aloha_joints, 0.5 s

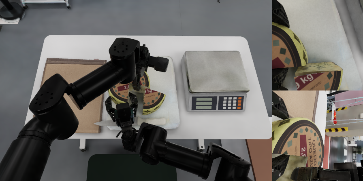R joints -28 -22 76 -98 -48 4 -58, 467 66 77, 89 22 -40, 24 -97 -2, 80. L joints -70 2 -80 -50 -10 29 -73, 537 -43 72, -3 -18 -98, -96 29 -2, 84. Camera 170 -9 866, 37 0 -93, 2 -100 1
[-1.215, 0.037, -1.389, -0.881, -0.172, 0.504, -1.277, 0.89, -0.495, -0.388, 1.329, -1.709, -0.840, 0.076, -1.004, 0.85]

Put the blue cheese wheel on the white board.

[-1.199, 0.039, -1.397, -0.876, -0.169, 0.505, -1.274, 1.00, -0.494, -0.393, 1.332, -1.703, -0.840, 0.086, -0.996, 1.00]
